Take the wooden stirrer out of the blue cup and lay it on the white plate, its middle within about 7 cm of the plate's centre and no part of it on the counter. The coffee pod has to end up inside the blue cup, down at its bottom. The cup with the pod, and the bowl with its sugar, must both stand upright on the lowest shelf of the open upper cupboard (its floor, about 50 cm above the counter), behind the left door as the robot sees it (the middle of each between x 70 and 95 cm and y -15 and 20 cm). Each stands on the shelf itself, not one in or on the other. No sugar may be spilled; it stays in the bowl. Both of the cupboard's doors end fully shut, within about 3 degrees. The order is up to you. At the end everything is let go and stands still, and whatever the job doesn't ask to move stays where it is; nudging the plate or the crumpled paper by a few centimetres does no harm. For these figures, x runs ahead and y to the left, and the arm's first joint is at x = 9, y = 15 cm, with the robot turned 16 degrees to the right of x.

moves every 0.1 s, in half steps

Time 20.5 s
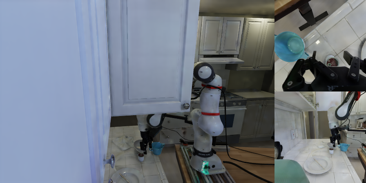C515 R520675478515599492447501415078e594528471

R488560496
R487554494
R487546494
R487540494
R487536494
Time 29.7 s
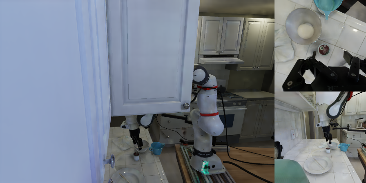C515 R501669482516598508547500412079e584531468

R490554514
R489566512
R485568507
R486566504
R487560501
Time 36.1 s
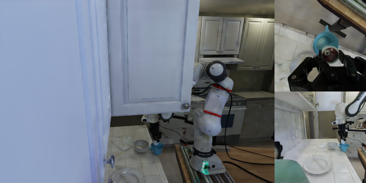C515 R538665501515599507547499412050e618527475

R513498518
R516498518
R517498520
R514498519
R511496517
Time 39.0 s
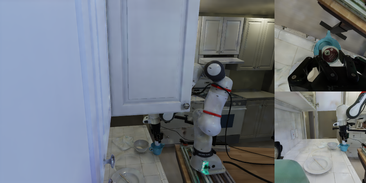C515 R541670504516598508548499412050e615527475

R496560498
R498554497
R500548496
R500540496
R499534494
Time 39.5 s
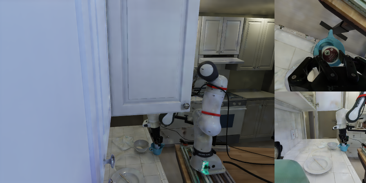C515 R541677504517598508548499412050e606527476

R499532494
R499532494
R499532494
R499526494
R499520494
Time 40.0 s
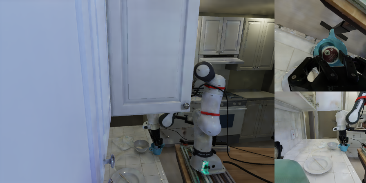C515 R541680504517598508549499413050e602527476

R499516494
R499512494
R500510493
R503506493
R501502494
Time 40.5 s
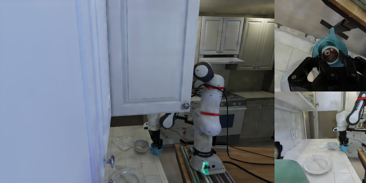C515 R541682503515598508548500412050e600527476

hold
hold
hold
hold
R500498500500500500514
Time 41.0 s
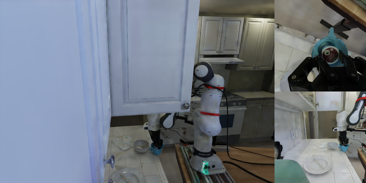C515 R541682503515599508547500412050e600527476

R500498500500500500508
R500498500500500500508
hold
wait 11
R503476501
R503450501
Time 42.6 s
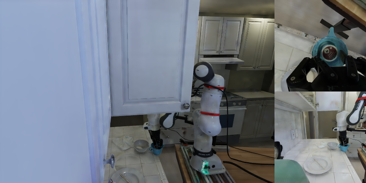C515 R540681503515599508547500412058e602527476

R498424508495498503500
R492406514491496508500
R489420521480492517494
R490442522468490524494
R493464523460490530491
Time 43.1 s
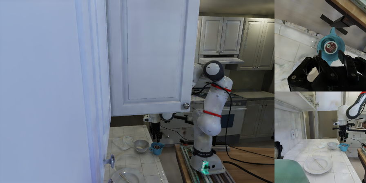C515 R538669506506600500549497413051e618528478

R495480519456488532495
R489490516456488535491
R481492514457486536500
R474492519458486538491
R469490526460488539495
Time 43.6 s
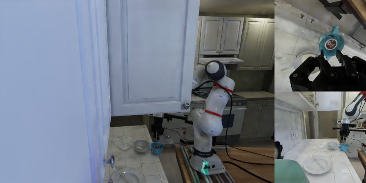C515 R538668510487595473556485419039e627530485

R473492524473490529500
R477490524475490525500
R478488521476490522500
R478488521474490523500
R480488522480492517500
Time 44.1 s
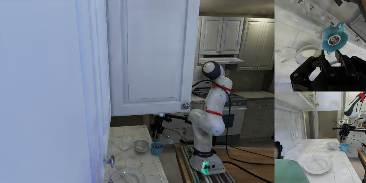C515 R536667512475587458562481424037e628533493

R481488523483494518493
R481486523481494519493
R483488522484494517495
R484488524486496516500
R485486521490496514500
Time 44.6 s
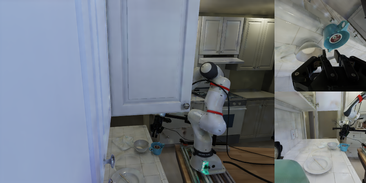C515 R535667514470581449565478428030e628535498

R486488518492496510500
R487488517495498508500
R487488517497498507500
R489490516
R489490516
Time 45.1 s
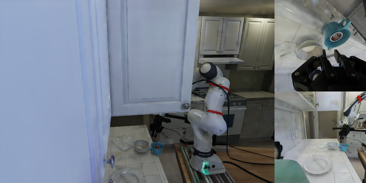C515 R533666514469578446567478429030e629536500

R493492516
R497496511
R501500506
R504504502
R506506501
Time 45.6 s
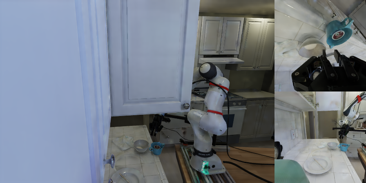C515 R532665516467577446567479429030e628536501

R504506500
R503504501
hold
hold
hold
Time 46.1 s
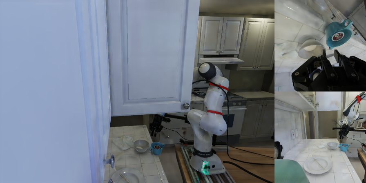C515 R533666516468578446567479429030e627536500

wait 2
R497522492
R494544487
R494544487
R492550486
R491548485
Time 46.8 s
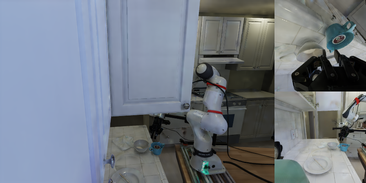C515 R533671514469577445568477430030e624537504

R492550484
R494546483
R493538481
R494530483
R492526484
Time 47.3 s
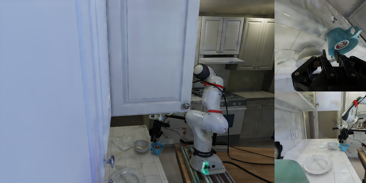C515 R532677513470578446568477430030e620538508

R492526484
R492526484
R491528482
R492522484
R493516485
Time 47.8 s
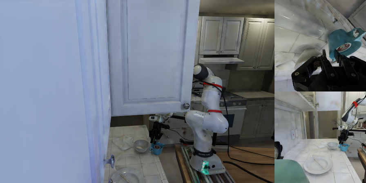C515 R532680512469578446567477430030e620540511

R494512487
R495510489
R495510489
R495510489
R498508489
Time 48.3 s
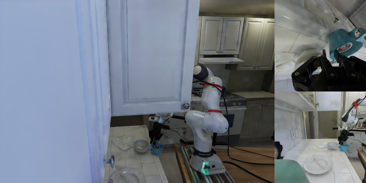C515 R531681511468578446567478429030e620541512

R499506494
hold
hold
hold
R504500500
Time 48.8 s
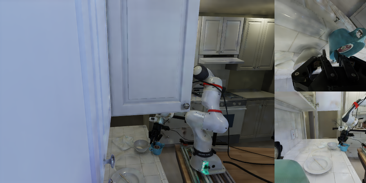C515 R531682510467578446568480429030e621542513

R504500500
R504500500
R504500500
R504500500
hold
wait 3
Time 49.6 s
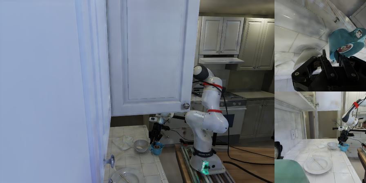C515 R531682510467578446567479429030e621542513

R502500499502500499470
R502500499502500499470
R502500499502500499473
R502500499502500499482
R501500502502500499491
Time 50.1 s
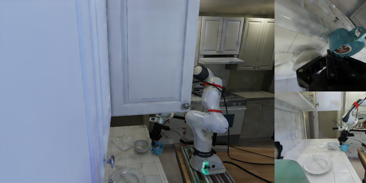C515 R531682510468578446567479429005e622542513

R499500503502500499495
R499500503502500499495
R499500503502500499495
hold
hold
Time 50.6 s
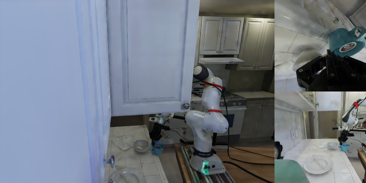C515 R531682510468578446567479429005e622542512

hold
hold
R499474503
R499448503
R496404500
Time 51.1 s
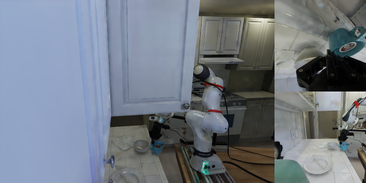C515 R531678511467579448567481429005e623540509

R498370497
R487352494494512499495
R474348493494522499495
R459346490494532501495
R446338484493536507495
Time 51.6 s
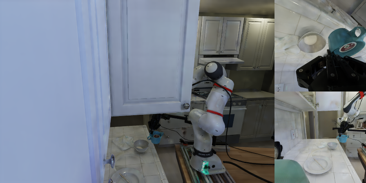C515 R527655511466582453558480421005e633534492

R440328483492538510495
R457366484490526511495
R460364485492526510495
R458358486492530510495
R449340487494534509495
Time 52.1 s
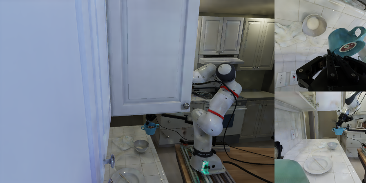C515 R517634509456581461541480411005e644536484

R443326488495536508495
R459362495495526508495
R458362498495526508495
R458358498494528506495
R448338497494534506495
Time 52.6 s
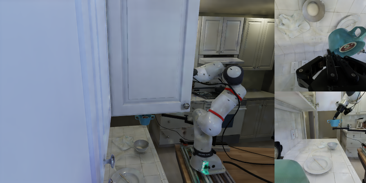C515 R508613508447580472522481404005e648537478

R442324494494536506495
R459362495496524505495
R462364495496524505495
R461360498495528503495
R452340499495534503495
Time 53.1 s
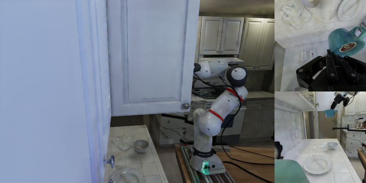C515 R499590506440578482503480402005e647536472

R447328498497536502495
R443326500497536499495
R443328503499536498495
R442330505498536497495
R448346507498534497495
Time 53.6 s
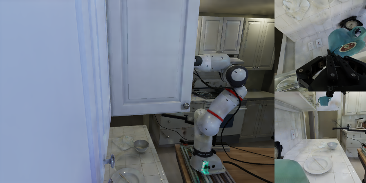C515 R489564504437578496480479404005e641532465

R453360508499530498495
R466390509499522498495
R478412509499516498495
R491436508499508498495
R500448507
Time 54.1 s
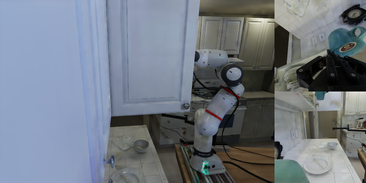C515 R482552505438578504468479407005e633530463

R505456504
R508460502
R508460502
R510462501
R508466502
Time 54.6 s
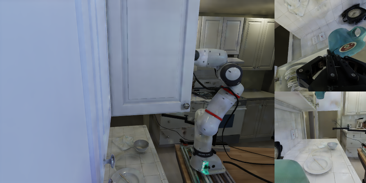C515 R483549505438578504468479408005e632529464

R504476500
R502490499
hold
R500504500
R500504500
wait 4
R476504496
R452506495
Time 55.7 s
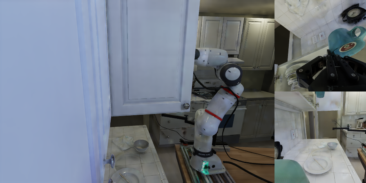C515 R483547505438579504468479408005e631529464

R422508492
R399504492
R384502492
R406498497
R405496495
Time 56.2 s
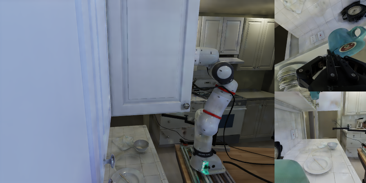C515 R469550503440580504468480408005e620527466

R404492494
R394490488
R413490488
R408494489
R407494490
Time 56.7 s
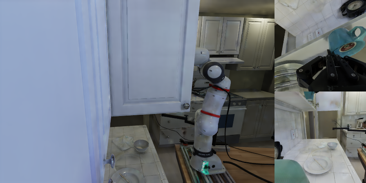C515 R456552502440580503468479408005e608526468

R405494491
R414492490
R426500492
R438504491
R448506492501500506495
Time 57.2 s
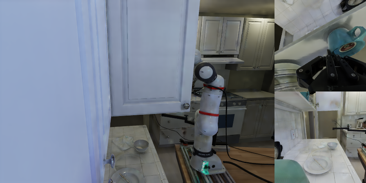C515 R444554501440580503468479408005e597527470

R457504491501500506495
R462502493503500505495
R467498492503500505495
R470500490501500506495
R473502491501500506495
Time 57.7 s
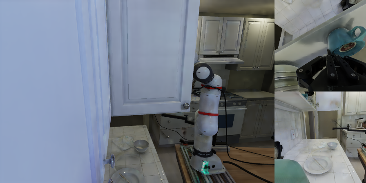C515 R441557501440580503467479408005e594528471

R476504491501500506495
R479502489501500506495
R482500490
R485500491
R486500490
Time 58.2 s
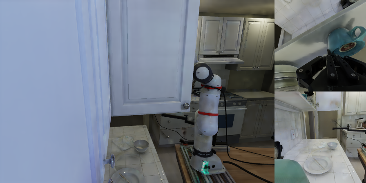C515 R439557501439579504467479408005e593528471

R486500490
R486500490
R489500493
R493500497
hold
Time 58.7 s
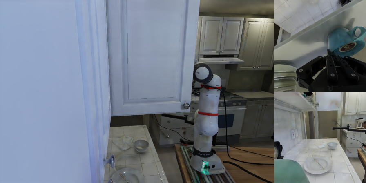C515 R437557499438578504468479408005e592528471

hold
R502500503
R502500503
R504500502
hold
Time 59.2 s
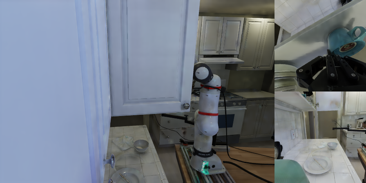C515 R437557500438578504468479408005e592528471

hold
hold
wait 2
R502500499500498500522
R502500499500498500522
R502500499500500500521
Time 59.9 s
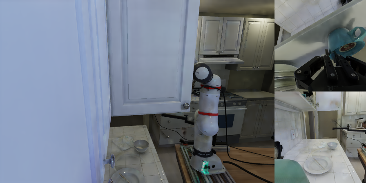C515 R437557500438578504468479408020e592528471

R502500499500498500511
hold
hold
hold
hold
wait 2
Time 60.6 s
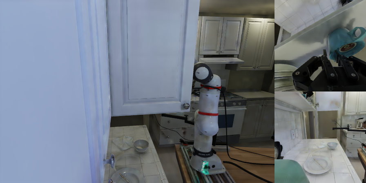C515 R437557500438578504468479408027e592528471

hold
hold
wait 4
R514478496
R526456496
R552444501
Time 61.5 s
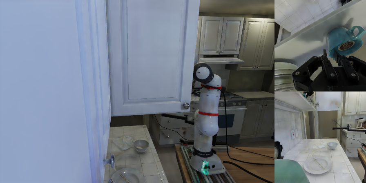C515 R439554500437577504468479407027e594528471

R574442501
R588446504
R599464507
R605482510
R610494510
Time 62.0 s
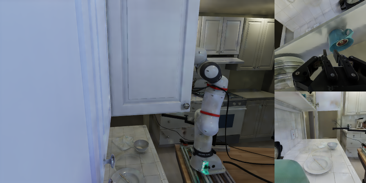C515 R453545502436577504469479407027e606527469

R584504507
R583518505501496497500
R584532507503492498500
R585540508503490498500
R578554508507482503500
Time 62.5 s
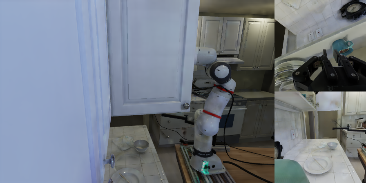C515 R468548504437578502472480406027e620527467

R570566506510476508500
R558574502511472510500
R551584499511470510500
R547586497512468511500
R545586496512466511500
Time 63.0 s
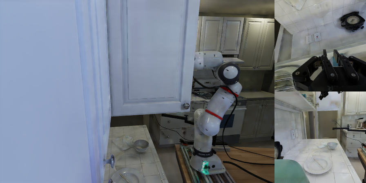C515 R478562505434575495491485402027e632529468

R545586496512466511500
R545584496512466511500
R545582496511468514500
R545580496511468514505
R545578496513466513505
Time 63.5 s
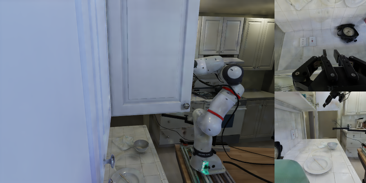C515 R487580506432572485513491401030e642533474

R543578497513466513500
R540576496513466513500
R538574497511466514500
R539574499511466514500
R538572500511468514500
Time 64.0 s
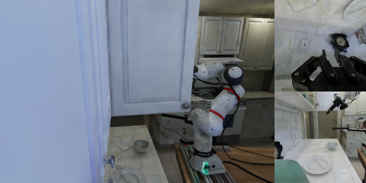C515 R495598506432569474535499406032e649538482

R539572502512468516500
R537570503512468516500
R536572506514468515500
R538572507514468515500
R537572510516468514500
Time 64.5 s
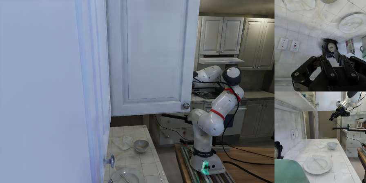C515 R504614505434565463553507416032e654543490

R536574513517468513500
R537574515517468513500
R538574516516468511500
R539576518516466511505
R539576518516466511505
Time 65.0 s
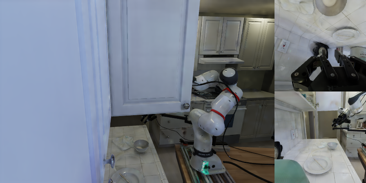C515 R511631505437563455568517429035e656548498

R541578517516466511500
R542578519515464509500
R545578519515464509500
R544580522515464509500
R544580525517466508500
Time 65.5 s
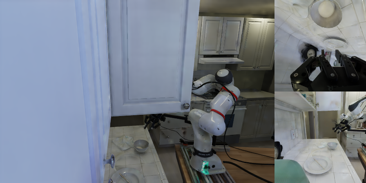C515 R519647505443562447580527446037e655552505

R543578527517466508500
R540572530516468507500
R530556533514474503500
R526546538513478502500
R523538540512482500500
